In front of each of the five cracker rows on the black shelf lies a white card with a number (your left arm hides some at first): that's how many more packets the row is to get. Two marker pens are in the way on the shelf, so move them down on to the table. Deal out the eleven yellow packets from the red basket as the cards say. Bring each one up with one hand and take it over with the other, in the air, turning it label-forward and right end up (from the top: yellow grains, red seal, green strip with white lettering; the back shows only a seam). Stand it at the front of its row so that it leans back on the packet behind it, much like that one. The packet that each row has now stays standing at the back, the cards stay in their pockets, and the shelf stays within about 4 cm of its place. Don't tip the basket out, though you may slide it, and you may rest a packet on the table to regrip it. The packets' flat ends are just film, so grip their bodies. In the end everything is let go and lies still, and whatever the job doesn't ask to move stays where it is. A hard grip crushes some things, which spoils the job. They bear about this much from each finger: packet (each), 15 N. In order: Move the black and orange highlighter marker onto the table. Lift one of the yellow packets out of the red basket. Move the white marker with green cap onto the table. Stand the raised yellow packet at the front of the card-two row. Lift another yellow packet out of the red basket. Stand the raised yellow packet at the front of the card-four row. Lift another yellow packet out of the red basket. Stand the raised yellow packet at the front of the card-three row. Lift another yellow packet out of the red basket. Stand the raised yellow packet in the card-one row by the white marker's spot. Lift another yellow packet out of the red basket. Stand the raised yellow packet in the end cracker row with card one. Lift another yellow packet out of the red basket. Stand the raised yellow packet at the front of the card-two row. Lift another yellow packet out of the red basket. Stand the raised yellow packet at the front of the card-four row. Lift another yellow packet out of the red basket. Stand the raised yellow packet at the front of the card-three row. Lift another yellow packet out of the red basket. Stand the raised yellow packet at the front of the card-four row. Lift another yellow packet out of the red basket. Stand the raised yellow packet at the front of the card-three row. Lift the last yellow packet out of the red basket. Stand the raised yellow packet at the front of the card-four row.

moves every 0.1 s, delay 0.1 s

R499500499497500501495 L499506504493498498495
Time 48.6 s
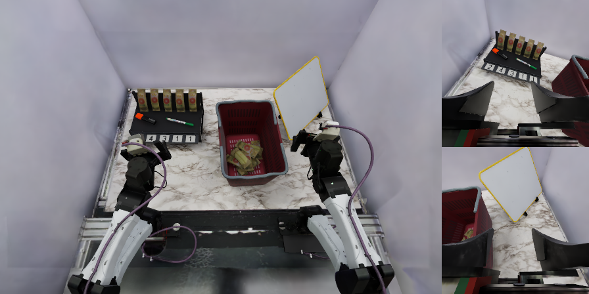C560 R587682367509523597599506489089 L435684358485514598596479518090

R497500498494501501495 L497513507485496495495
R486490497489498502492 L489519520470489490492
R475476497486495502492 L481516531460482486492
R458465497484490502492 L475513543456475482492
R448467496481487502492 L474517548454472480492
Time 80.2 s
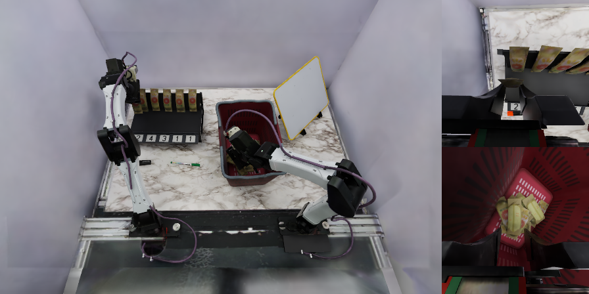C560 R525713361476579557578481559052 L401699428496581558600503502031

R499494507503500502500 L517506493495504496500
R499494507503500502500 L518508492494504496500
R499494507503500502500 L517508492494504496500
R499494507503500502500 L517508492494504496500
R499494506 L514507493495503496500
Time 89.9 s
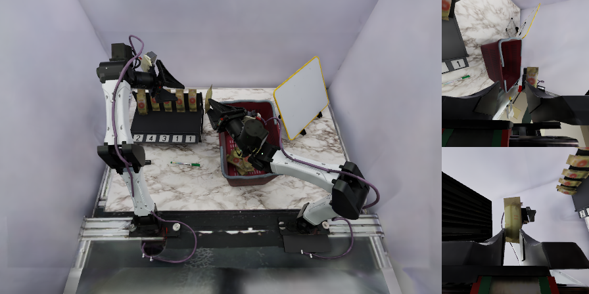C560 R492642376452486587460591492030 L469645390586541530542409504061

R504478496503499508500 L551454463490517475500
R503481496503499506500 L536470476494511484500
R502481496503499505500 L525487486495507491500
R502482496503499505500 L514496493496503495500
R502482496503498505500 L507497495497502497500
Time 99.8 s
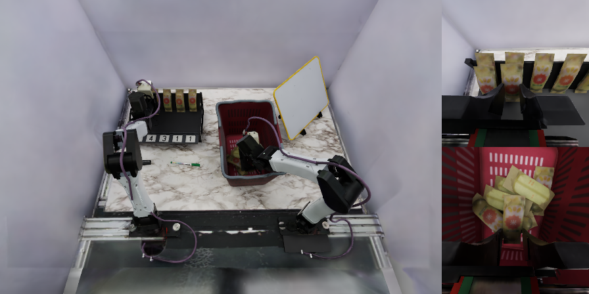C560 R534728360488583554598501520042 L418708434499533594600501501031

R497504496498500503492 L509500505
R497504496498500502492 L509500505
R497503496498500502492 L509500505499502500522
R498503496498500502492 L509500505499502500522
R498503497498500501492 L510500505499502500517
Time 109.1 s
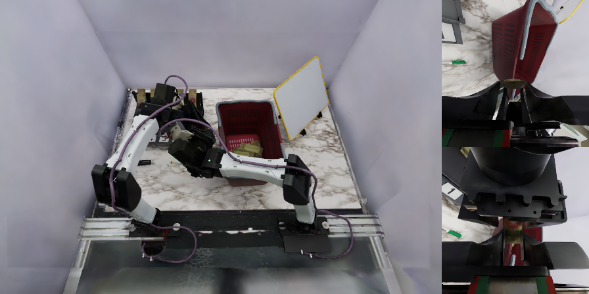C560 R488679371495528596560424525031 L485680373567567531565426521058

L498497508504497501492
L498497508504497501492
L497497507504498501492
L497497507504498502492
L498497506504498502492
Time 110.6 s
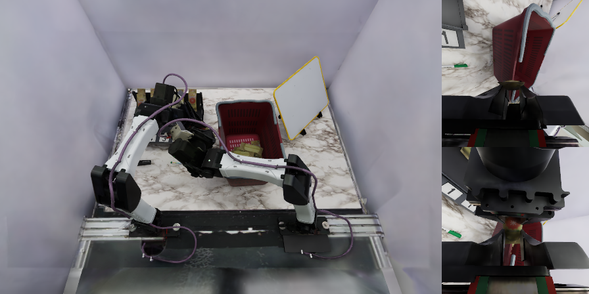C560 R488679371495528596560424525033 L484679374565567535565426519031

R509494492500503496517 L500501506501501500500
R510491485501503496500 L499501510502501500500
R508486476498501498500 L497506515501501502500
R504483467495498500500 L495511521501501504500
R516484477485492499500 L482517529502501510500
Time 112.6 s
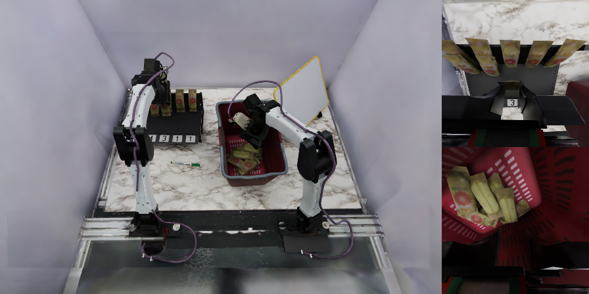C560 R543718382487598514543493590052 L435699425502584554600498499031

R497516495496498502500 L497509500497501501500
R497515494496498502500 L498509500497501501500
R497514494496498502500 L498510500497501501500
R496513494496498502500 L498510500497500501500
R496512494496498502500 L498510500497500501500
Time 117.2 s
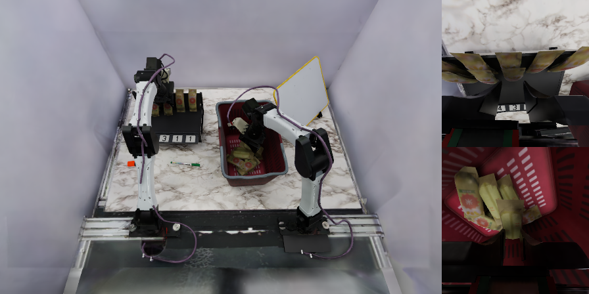C560 R539719377475597504549509587031 L435700428505588548600497494052

R448427463479546542500 L499457496509499502500
R449428460474545543500 L499476498505499503500
R454434465474538538500 L499484497503499502500
R461440471476532534500 L499484498503499502500
R473457483485521523500 L499484498504499502500
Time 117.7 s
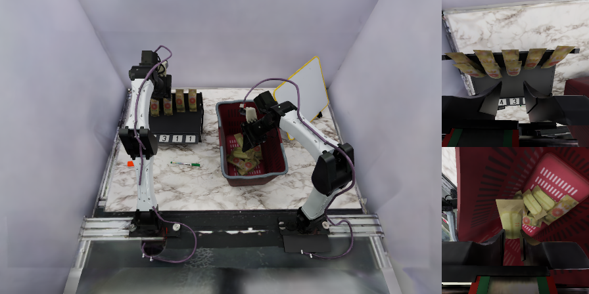C560 R527700364442581505571548552031 L435694428505585552600497494052

R484474492492512513500 L500484499504499502500
R490484500498505507500 L500485499504499502500
R492489502500502505500 L500480501505499502500
R493490502501501504500 L499480501506500502500
R493491502501500504500 L499480501505500501500
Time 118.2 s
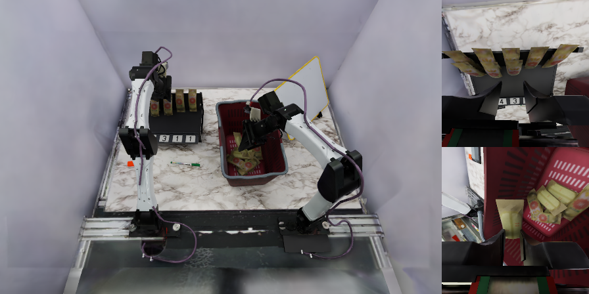C560 R523694361434575506572560536031 L435694428504586551600498495052

R493491502501500504500 L499487499503500501500
R493490502502499504500 L500492500
R494491502502499504500
R495492502502499503500
R496493502
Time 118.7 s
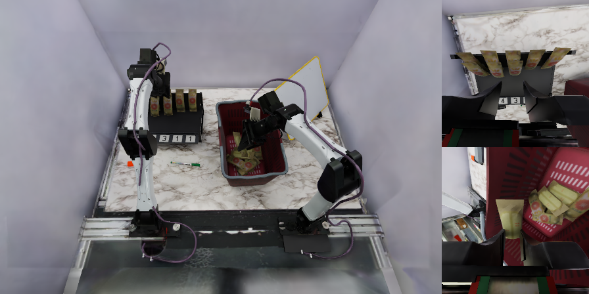C560 R522693361433574506570562535031 L434690428503584555600499495052

R498494502
R498495502
R499495501
R499497501
hold
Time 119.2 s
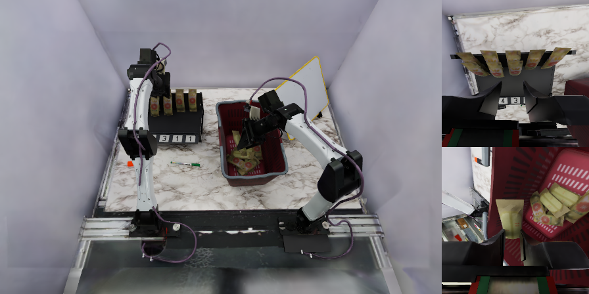C560 R522692361431573506569562536031 L434690428503584555600499495052

hold
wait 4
R496493501502502502500 L511496496500501493509
R491487503504503505500 L522492491500502486509
R483468505508506512500 L539469480502505474507
R476451507511509518500 L554445473506508464500
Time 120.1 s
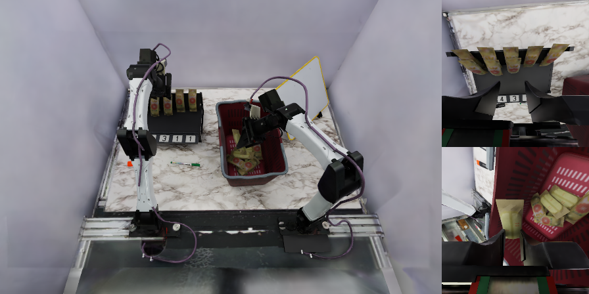C560 R521689362430571509569563536031 L436690425507585553600495494060

R471435505513510525500 L562425468510510457500
R469426503513511529500 L564416463510512455500
R472426503512511530500 L564417460509514455500
R474428505511512530500 L565421460507517456500
R475429505510511531500 L562430458504519457500
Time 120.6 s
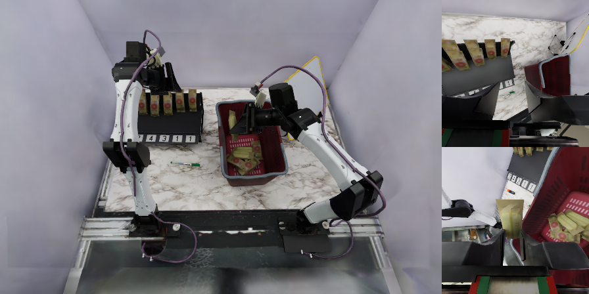C560 R512662364415543530552574542031 L455662410547566558587455481061

R476428505510510533500 L559431458502521458500
R478426505509510534500 L556429455502524460500
R481422505509509536500 L555425451503527462500
R482425506508508536500 L552425446503530465500
R484430507506508537500 L548427442502532468500
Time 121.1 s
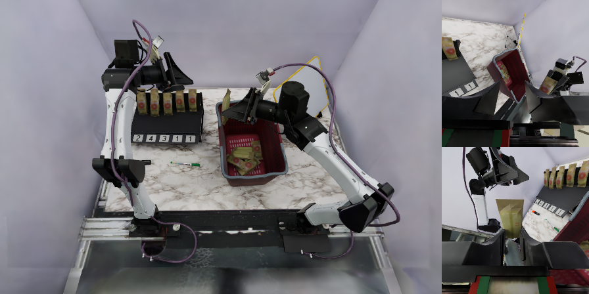C560 R504634361408503539524583550031 L474637392581534547553424463061

R488442505504506532500 L542431441503533473500
R491453503502504528500 L537437441503533478500
R494474505500503518500 L532452453503528485500
R495492507498502510500 L529466465502522490500
R494507511497502504500 L522486484499513495500
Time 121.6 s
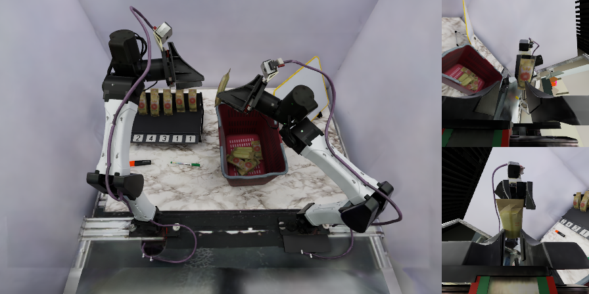C560 R501611358413469538496582557031 L490611369599505515512418445061

R493514513496503500500 L517498499497507497500
R493517513496503499500 L510503506497503499500
R493518514495503499500 L506506508497502500500
R493518513495503499500 L504507509
R493518513495503499500 L504507510
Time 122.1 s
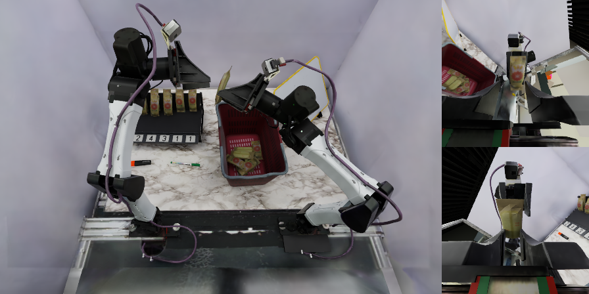C560 R501610358413467538495582557031 L493609366600503510508417444061

R493518514495503499500 L504507510
R493516513496503499500 L504507510
R494512510497502499500 L504507510
R497505505 L504507510
L503507510
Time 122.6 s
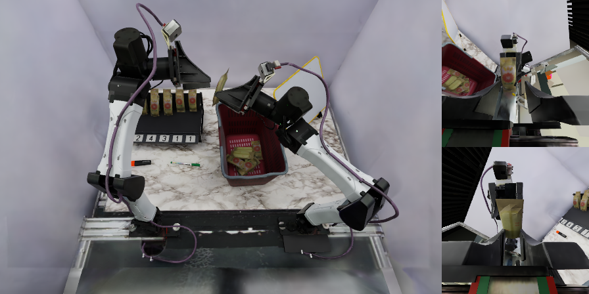C560 R499615361414471541497584554031 L494609366600503509507417444061

R502496498 L502506508
R501496498 L501504504
R501497498
R501498498 L499498497
R501498498 L499498497
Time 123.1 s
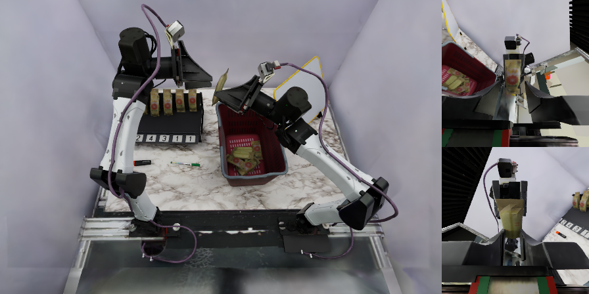C560 R499615362414471542497584554031 L494611369600503509508416447061

R501498498 L499498497
R501498498 L499498497
R501498498 L499498498
R501498498 L499498498
R501498498 L500498498
R501498498 L500498498
R501498498 L499498498
R501498498 L500498498
R501498498 L500498498
R501498498 L500498498
R501498498 L500498499
R501498498 L500498499
L500498499
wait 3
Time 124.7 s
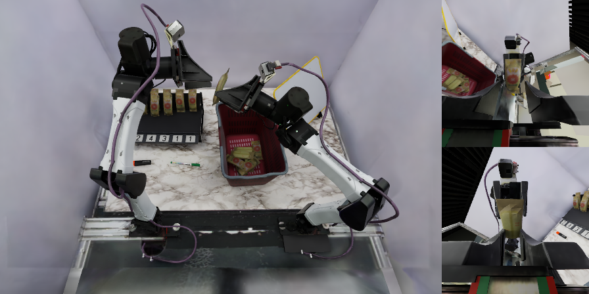C560 R500615361414470542497584554031 L494610368600503508507416446061

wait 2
L506498501502499497500
L512496502504498494500
L521500502503498494500
L528503503502498495500
L525505506500498497500
L520509509498498499500
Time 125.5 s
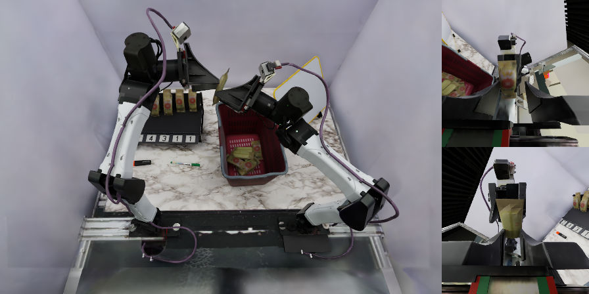C560 R500615361414470542497584554031 L500610365600499506503417445061

L511509510498498500495
L506509510498499500495
L505509510498499500495
R499502502 L504509510499499500492
R499502502 L504509510499499500495
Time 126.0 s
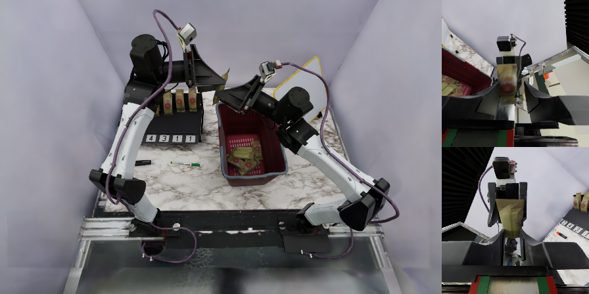C560 R500614361414470541497584555031 L503610365600498507502416445056

R499503502 L504509510499500500492
R498504502 L504509509499500500492
R498504502 L504508509499500500495
R498504502 L503507508499500500492
R499504502 L503505507499500500492
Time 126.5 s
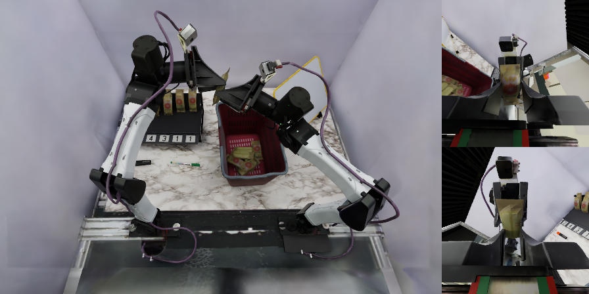C560 R500614361414469541496584555031 L504610365600498507502416445044

R499504502 L502505506498499501495
R499504502 L501503504499499501492
R499503502 L500502502499499501492
R499502502 L499501501499499500492
R499502501 L499500500500499500492
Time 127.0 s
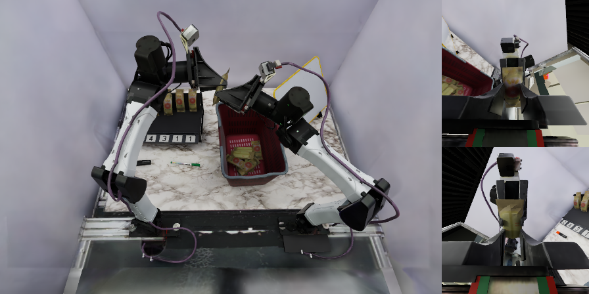C560 R500614361414470541497584554031 L505612367600498507502416446032

R499501501 L499500500500499500495
R499502501 L499500500499499500495
R499502501 L499500500500499500506
R499502501
R499502501
R499501501
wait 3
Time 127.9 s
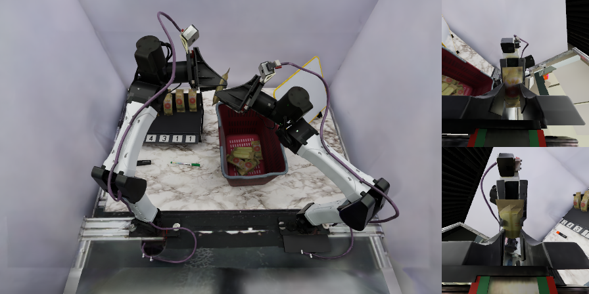C560 R500614361414470541497584554031 L505612367600498507502416446031

hold
L499499499
R503498496501499500522 L498499498500501500500
R506495492502498501522 L497498497500502500500
R511497489502497500518 L495498496499503501500
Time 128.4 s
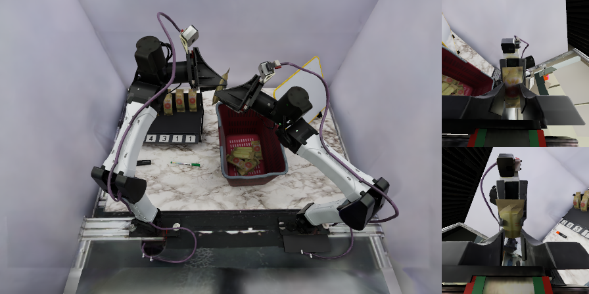C560 R499615361414471542497584553051 L505612367600498508503416446031

R518498486503497500500 L493499495498504501500
R529506483504498497500 L486497499502501501500
R539511481506499493500 L479494505507498500500
R535529485512498481500 L473506523513488501500
R524547489518496469500 L472517535518481503500
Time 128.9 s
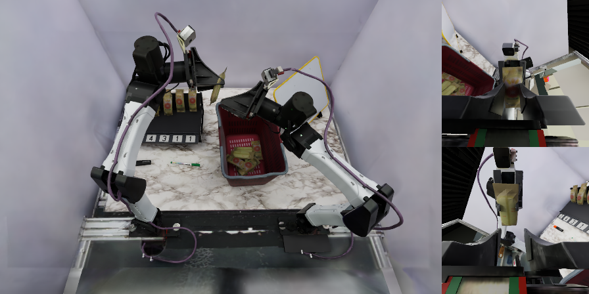C560 R505621358411475539500584554052 L502613370599500512506415447031

R516572492523491457500 L468537546523473507500
R514591494526487449500 L464547557527467510500
R519592495528483449500 L458553561529463513500
R523587495530479452500 L455551562530462515500
R526584495529474456500 L452547560530462518500
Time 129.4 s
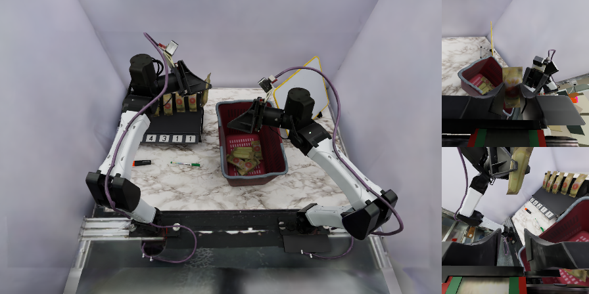C560 R511650358405517526531557576052 L488638389586508550540428443031

R529582495528471459500 L450542558531463519500
R533580497527467460500 L449543558530464522500
R537579498525465461500 L449544557528464523500
R540576498524459462500 L447542555527463525500
R543575499522455463500 L445540553526462525500
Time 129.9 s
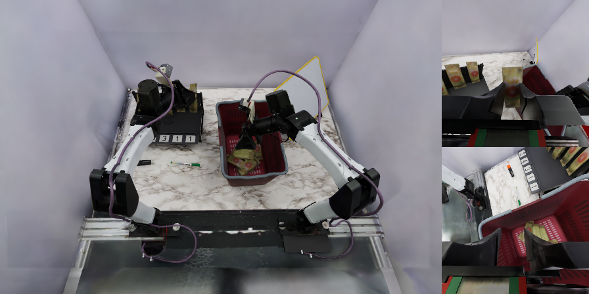C560 R519683360418557503517520596052 L471665406554515583579457457031

R545573499518449466500 L445542551524462526500
R546572498514444467500 L444544547522462526500
R542567499509445473500 L453543540518467524500
R539561500505448478500 L461540535516471522500
R528544499502462486500 L477528529512482515500
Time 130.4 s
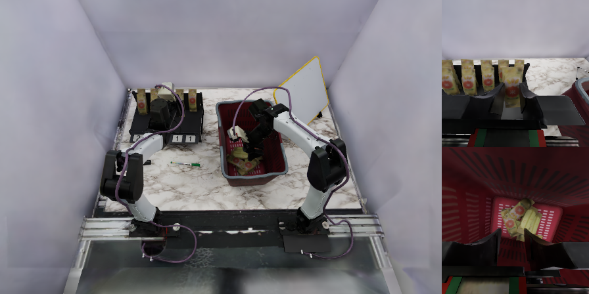C560 R529712362449583477469508595052 L453690419513515598599489489031

R518528498501475492500 L489520524509491509500
R511508496500487497500 L500505517507498504500
R508498493499494499500 L506495513507502500500
R507496492497498500500 L508488511507503499500
R507496492497499499500 L509486510507504498500
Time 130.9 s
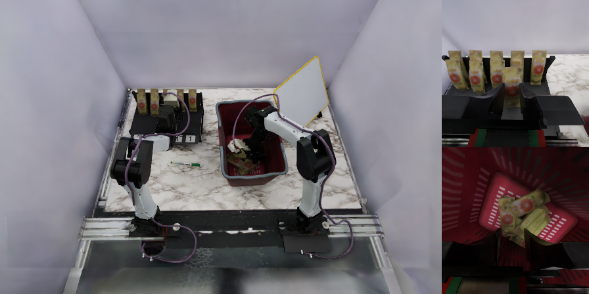C560 R534723364464588468447509584052 L448702423498516599600502501031

R507495491496499499500 L509487510507504498500
R506495491496499499500 L509487510507504498500
R507495491496499499500 L508487510507504498500
R506495490496500499500 L508488509507504498500
R506495491496500499500 L508488509506503498500
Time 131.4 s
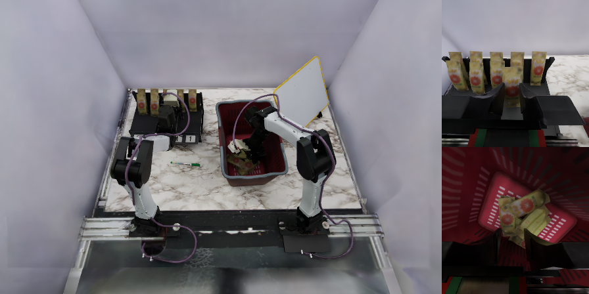C560 R534723363464587467446509584052 L448702424499514599600502501031

R504495493497501499500 L507487507505503499500
R503496495 L505488505504502499500
R501496498 L504493502
R500497500 L502499499
R500497501 L501502499
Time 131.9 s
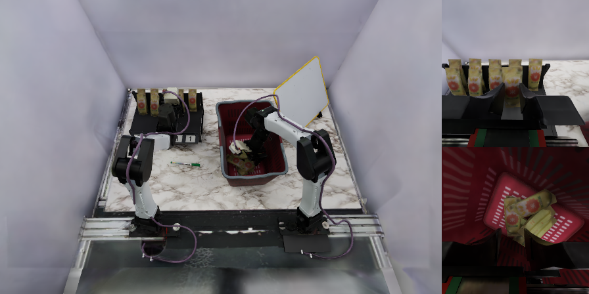C560 R535723361466587464446513583052 L449698426501508600600500499031

R499497501 L501502499
R499497501 L500502499
R498497501 L500503499
R498498501 L500502499
L500502499
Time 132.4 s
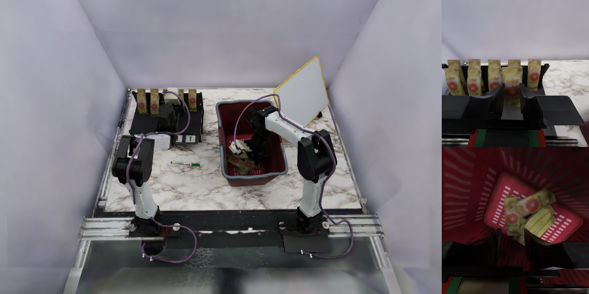C560 R535722361465587465446512583052 L450698426501508600600500499031

L499503499
L499503499
L499502499
L499502499
R500507502501499502500 L499503503500501499500
R500513505501498503500 L500504506501503499500
R502523504501498503500 L500509515501503499500
R502530505502498503500 L500514522501503498500
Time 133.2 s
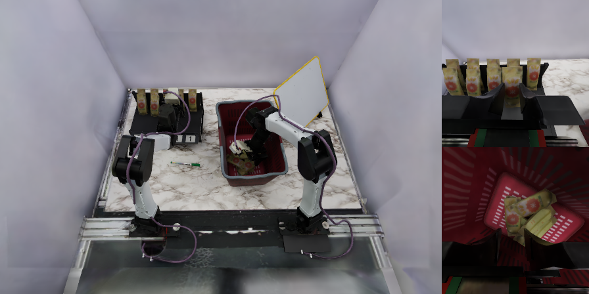C560 R536723361465587465447512584052 L450699427503509600600500497031

R502531502501498502500 L499518523500502498500
R501529501 L495519519498501497500
R499521502500497501495 L492513513496499497500
R500517502500498500495 L492508510495499498500
R500513502499498500492 L492504508496499498500
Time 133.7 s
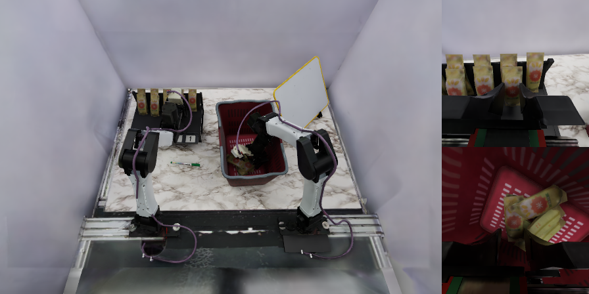C560 R537730360463586465446511584048 L452707433506514599600499495031

R500512502499498500492 L493505506496499499500
R501512501498498500492 L492505504497499499500
R501512501498498500492 L492504504
R500512501498498500492 L492504503
R500511500499498499492 L492503503
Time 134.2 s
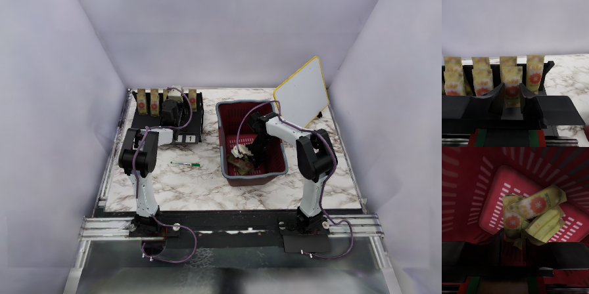C560 R537731360464586464446512583035 L452707434506517598600499494031

R500507501500499500492 L492503503500499499522
R500503501500499500492 L492503503500499499522
R500503500500499500492 L491503503500498499517
R500503500500500500492 L488503503500496500500
R500502500500500499495 L488503503500496500500
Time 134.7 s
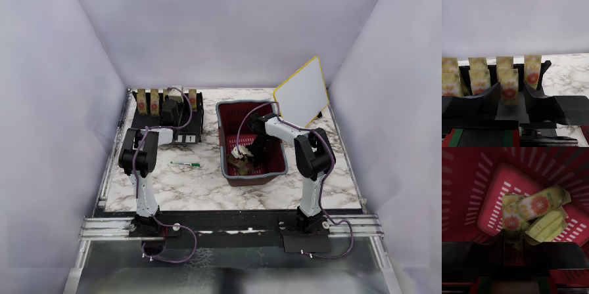C560 R537732361464586463445512583030 L453707434508517598600497492052

R500502500500500500495 L490503502500497500500
R500502500500500500506 L492503502
R499492498499501499500 L496500495501497500500
R498483495 L504493488
R499470497500501497500 L508484473
